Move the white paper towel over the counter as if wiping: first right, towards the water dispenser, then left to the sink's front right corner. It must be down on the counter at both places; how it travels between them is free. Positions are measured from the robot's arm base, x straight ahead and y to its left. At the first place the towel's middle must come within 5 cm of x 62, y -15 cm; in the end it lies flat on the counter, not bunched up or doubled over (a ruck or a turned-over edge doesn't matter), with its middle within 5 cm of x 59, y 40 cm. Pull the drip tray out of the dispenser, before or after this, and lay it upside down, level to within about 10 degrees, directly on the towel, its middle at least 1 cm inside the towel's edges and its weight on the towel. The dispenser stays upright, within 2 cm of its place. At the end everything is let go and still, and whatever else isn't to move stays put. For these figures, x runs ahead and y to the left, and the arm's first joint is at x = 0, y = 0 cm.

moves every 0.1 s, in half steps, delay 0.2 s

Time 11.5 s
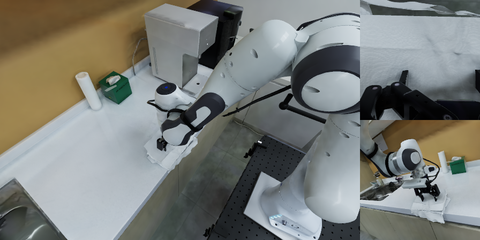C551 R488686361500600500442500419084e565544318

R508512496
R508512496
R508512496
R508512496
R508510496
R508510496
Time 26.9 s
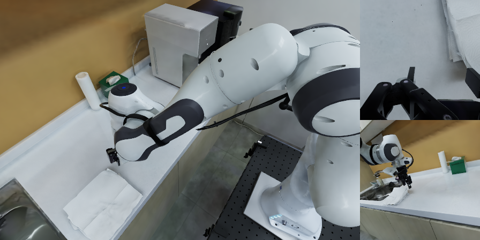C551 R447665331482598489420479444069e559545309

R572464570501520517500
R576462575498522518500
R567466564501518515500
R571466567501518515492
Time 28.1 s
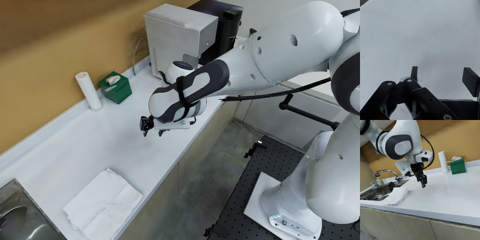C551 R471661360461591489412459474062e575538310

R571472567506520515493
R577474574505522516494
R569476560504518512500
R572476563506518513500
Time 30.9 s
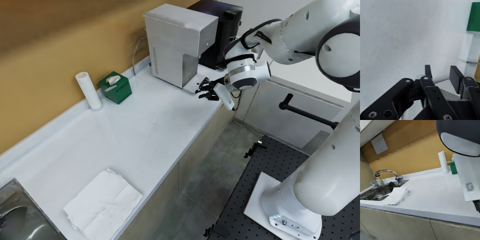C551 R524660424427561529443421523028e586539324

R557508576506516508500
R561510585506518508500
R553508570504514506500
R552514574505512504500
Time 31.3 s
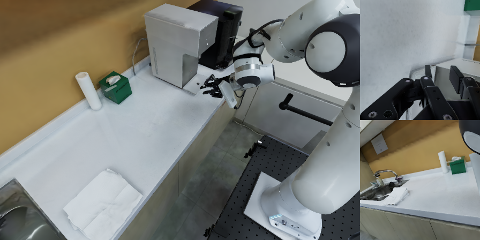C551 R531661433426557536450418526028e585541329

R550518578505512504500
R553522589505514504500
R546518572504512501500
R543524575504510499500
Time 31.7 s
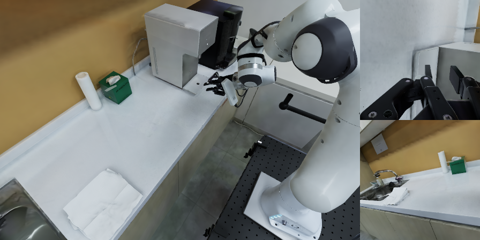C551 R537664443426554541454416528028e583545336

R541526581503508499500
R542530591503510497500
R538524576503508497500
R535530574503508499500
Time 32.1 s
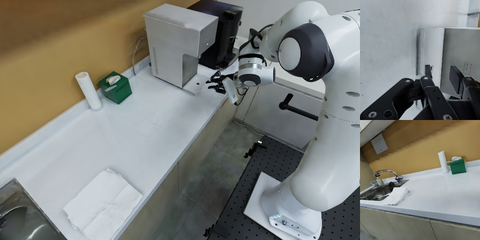C551 R540668452428553544456415529028e582549342

R531528567501508498500
R529526564501508498500
R527522559501508498500
R523512545500506500500
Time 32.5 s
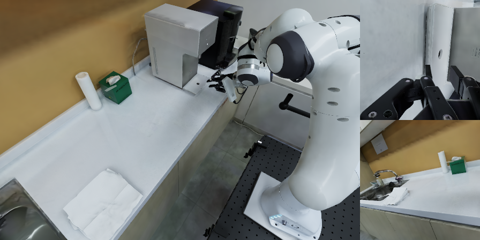C551 R543675462429553547456415530028e579556349

R518512535
R515510526
R514508521
R513506519
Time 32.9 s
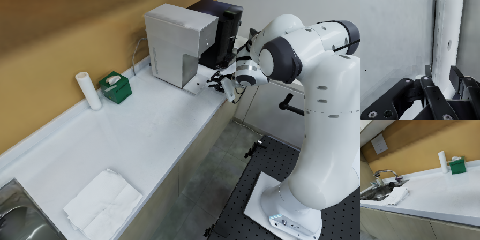C551 R544678466430553548456415530028e578560353

R511504516
R511502516
R512506514
R513510513
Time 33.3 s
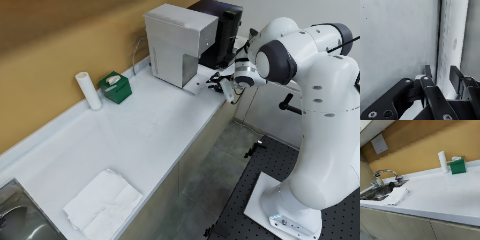C551 R543681467429552548457415530028e577563355

R513510511
R515510507
R515510505
R518510504
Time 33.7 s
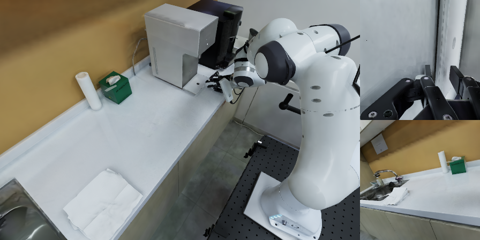C551 R542681468429551548458414530028e577563356

R518510504
R518510504
R518510504
R518510504
R516510503
R513510500
R511510499
R509510499
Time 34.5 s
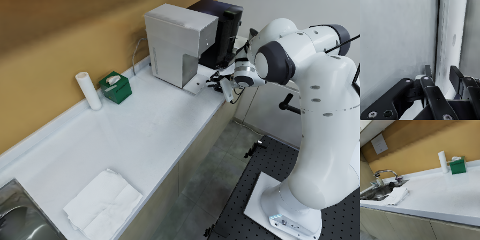C551 R543681469429551549458414530028e577564356

R509510497
R508510496
R508510496
R508510496
R508510496
R508510496
R508510496
R508510496
R501502503
R494496506
R489496509
R484496510
R480496508
R477494507
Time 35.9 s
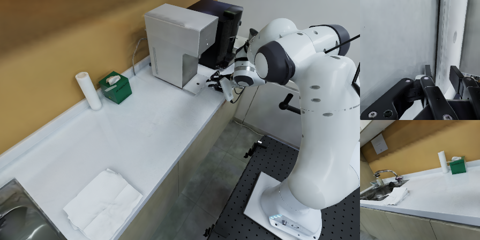C551 R544681470431552550458415530028e577564356

R472494508
R468494508
R466492508
R464488507
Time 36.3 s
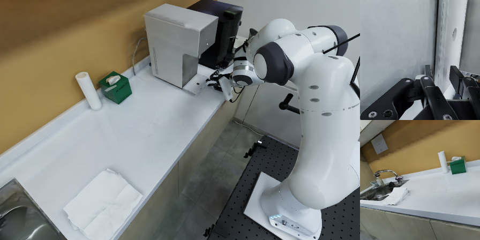C551 R543681472431552550457415531028e577565357

R465488505
R465484505
R462480507
R467480504
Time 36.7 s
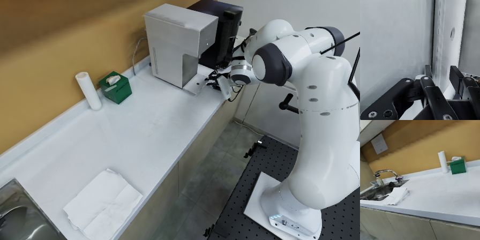C551 R541681474431553550457415531028e576566357

R468480500
R468480500
R470480501
R468480500
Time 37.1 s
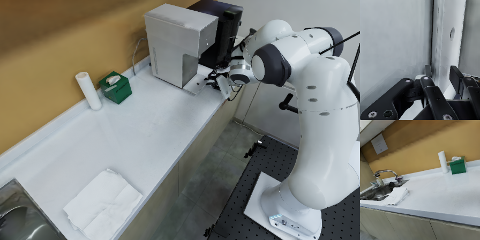C551 R541681474432553550457415531028e576566357

R468480500
R470480501
R473480500
R477480501
R477480501
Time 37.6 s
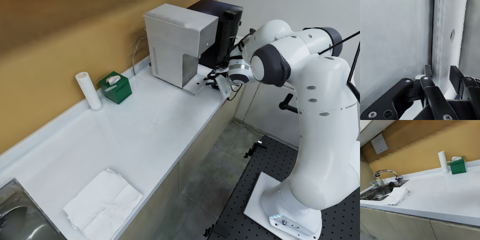C551 R540681474432555549456416532028e576566357

R477480501
R477480501
R477480501
R477480501
R477480501
R477480501
R477480501
R477480501
R480490498503496505495
R482500496503496505495
R482498496503496505473
R480496498503496505477
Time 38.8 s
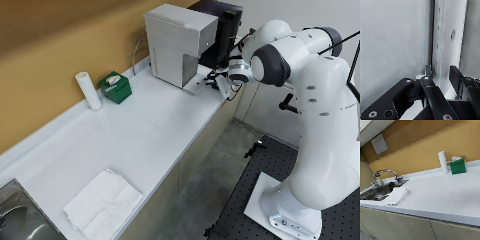C551 R540681474433555549456416532025e575566357

R480494498503496505477
R480494498503496505477
R480494498503496505490
R480494498503496505490
R480494498503496505490
R480494498503496505490
R480494498503496505490
R488502492503496505490
R498508487503496505490
R501512484503496505490
R504514480503496505490
R510516476
R518516472
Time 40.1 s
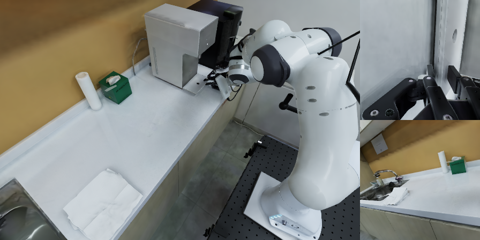C551 R540681474432555549456416532022e575566357

R526514466
R532512460
R540510456
R545508452
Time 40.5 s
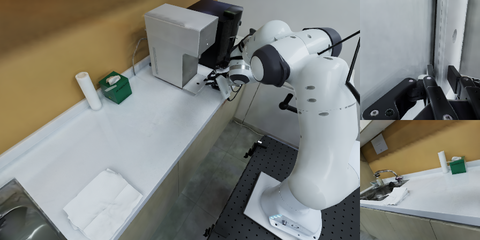C551 R540681474431554549456416531022e576566357

R550506449
R550504449
R555502447
R560500446
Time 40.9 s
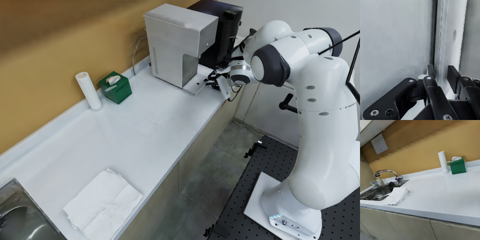C551 R541681473430553548457415531022e576566357

R561498448
R561496455
R560496459
R554496463
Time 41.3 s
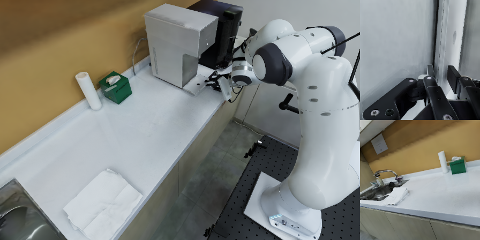C551 R542681471430553548458415532022e577565357

R543498466
R534498467
R530500468
R526500471
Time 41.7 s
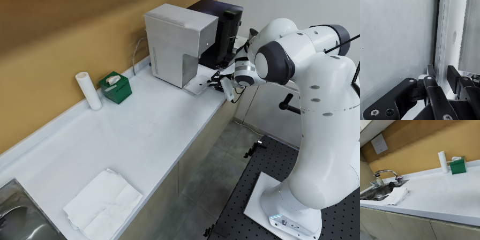C551 R545681470431553549457415532021e578564356

R518500477
R510502482
R501502490
R497504497
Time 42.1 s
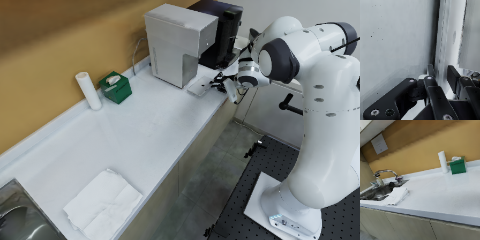C551 R549680466431553549457415531021e579562355

R495504503
R495504503
R495504503
R495504503
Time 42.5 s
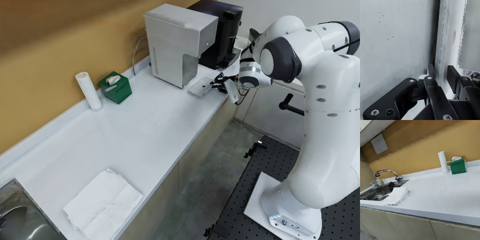C551 R549680466430553549457415530021e580561354

R495504503
R495504503
R495504503
R495504503
R495504503
R497504503
R499504504
R499504504
R504492501
R509482497
R515448480
R523416463
R510392430492502510490
R493374405487502521490
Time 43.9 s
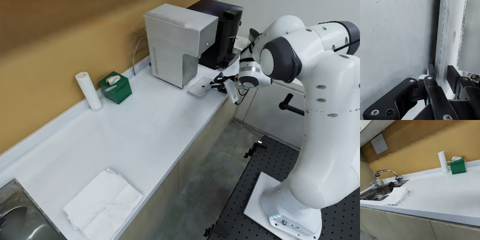C551 R549679464430554547455416529020e580559352

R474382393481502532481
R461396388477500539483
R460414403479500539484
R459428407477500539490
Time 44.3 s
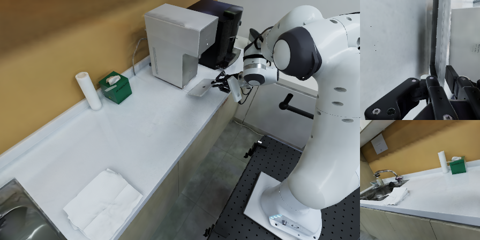C551 R546669453426551543462415535009e583551345

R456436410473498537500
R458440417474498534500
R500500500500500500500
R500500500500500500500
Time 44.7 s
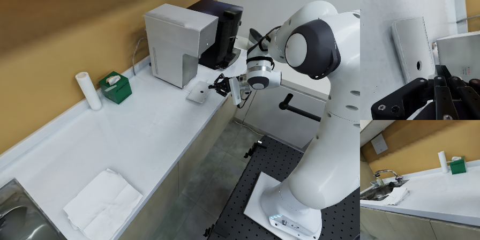C551 R539665440418545535473415545000e586547340

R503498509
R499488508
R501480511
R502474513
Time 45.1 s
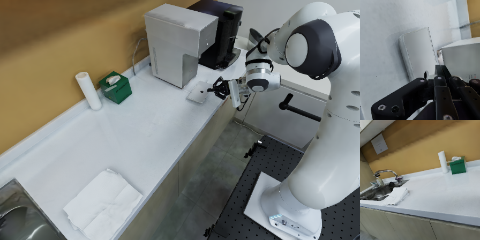C551 R539668439418546534471416546000e585547340

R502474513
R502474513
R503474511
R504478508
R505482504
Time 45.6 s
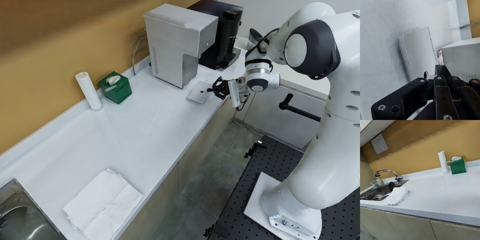C551 R539667440418546534471415545000e585547340

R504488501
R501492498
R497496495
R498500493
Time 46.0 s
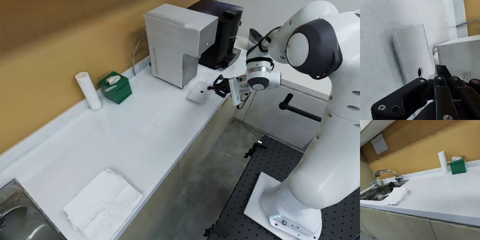C551 R540665441418545535472415544000e586547340

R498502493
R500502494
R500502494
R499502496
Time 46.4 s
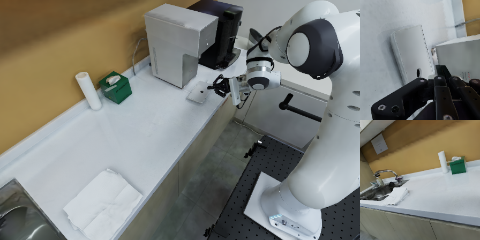C551 R539665441418544535473415545000e586547340

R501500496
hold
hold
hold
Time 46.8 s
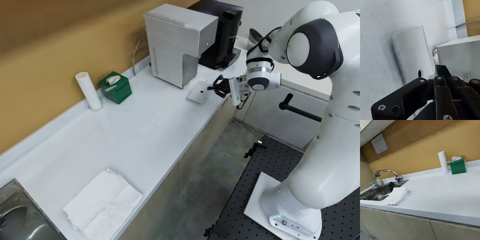C551 R539665440418544535473415545000e586547340

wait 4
R497502501506496496514
R495502503513492492505
R492500506524484485511
R488502511533478477500
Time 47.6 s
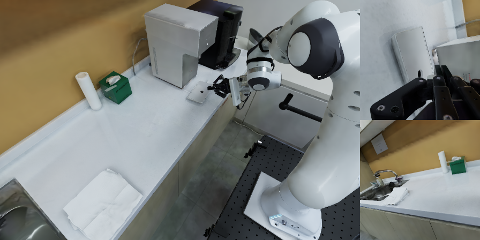C551 R539665440417545535472414544010e586546339

R487502515538474473516
R485504520543472470509
R482506522544472468517
R482508523545472466509
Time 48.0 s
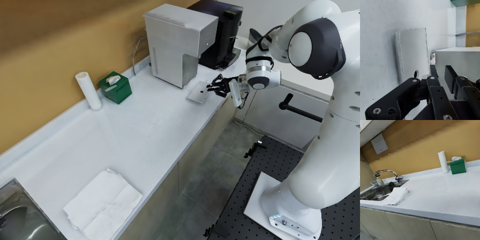C551 R538664440417546532460412525023e586546339

R482510523545472466517
R481510525545472466508
R481510527545472466516
R480512529545472466508
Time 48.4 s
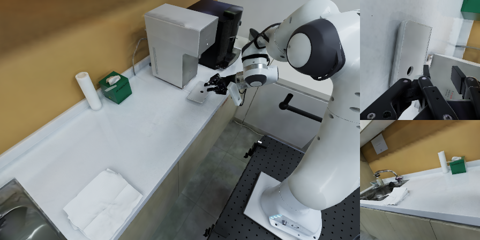C551 R535664441419550531447415500041e585546339

R479514531543472466514
R479516533543470466507
R476520536543470466512
R474522540543470466506
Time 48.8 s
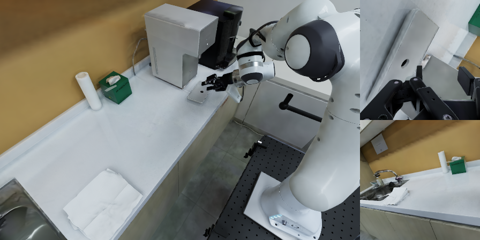C551 R533664442422555530438426475056e583546338

R471528543542468463511
R469530544542468463506
R465532548542468463510
R462534551542468463500
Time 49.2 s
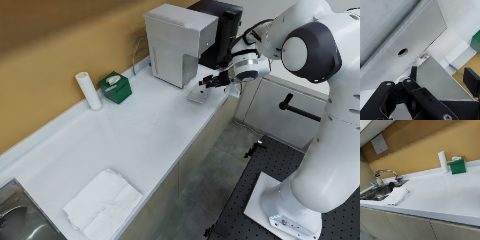C551 R530664445425560530434442452068e580547338

R462534553540468462508
R461536555540468462500
R461536555542466463509
R460536557542466463505
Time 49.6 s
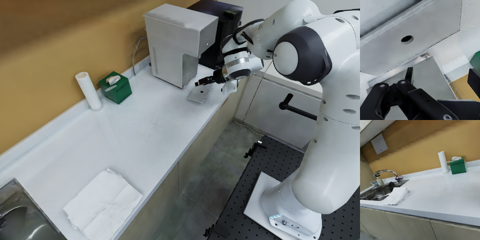C551 R525666449430565530437463432077e577550340

R462540553536470468506
R463540549530474472500
R467540544526480477500
R472536539521484480500
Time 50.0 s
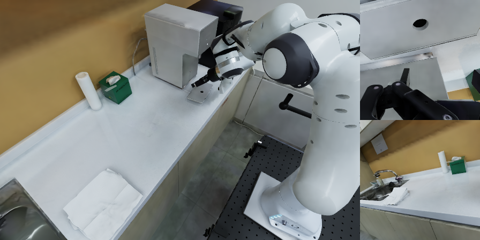C551 R521668453434569530444481420083e573552342

R478532535518488485500
R479528531515488486500
R480528529514490488500
R478528529513490487500
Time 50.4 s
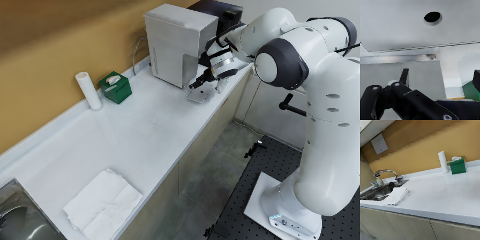C551 R518671455436570530449491414084e570555344

R478530529513490487500
R481528525512494489500
R484524522509496490500
R487520521509498492500
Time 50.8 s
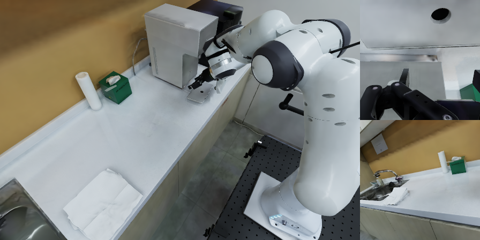C551 R516673457436571530453495412084e569557345

R489516520507498492500
R489516520507498492500
R490516518507498492500
R491516516506500494500
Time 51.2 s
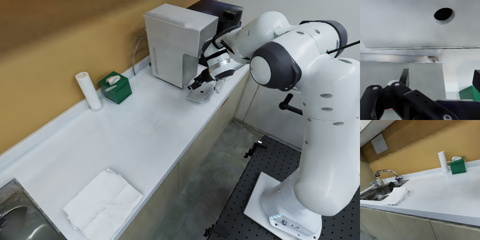C551 R515673458437571530454497411084e568558346

R494514511
R499508508
R503500505
R503494503
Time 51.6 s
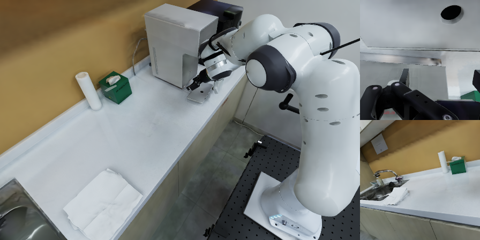C551 R514676459439573531455500411084e566560347

R502492501
R501494498
R499496496
R497496495
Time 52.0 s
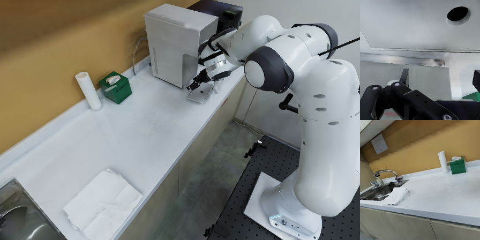C551 R514676460439572532454501411084e566561347

R499496496
R499498496
R501498496
R501498496
R496506499
R494514500
R491530503
R490544505
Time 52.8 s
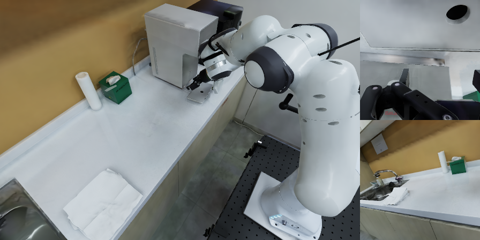C551 R514676460439572533454501411084e565561347

R497550503
R501548503
R515534499
R527522494
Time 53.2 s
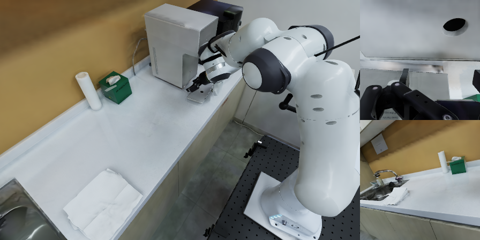C551 R514680459439572532454500411084e565562348

R550512483499506502500
R569508468499512502500
R583504453497514501500
R585500446498516499500
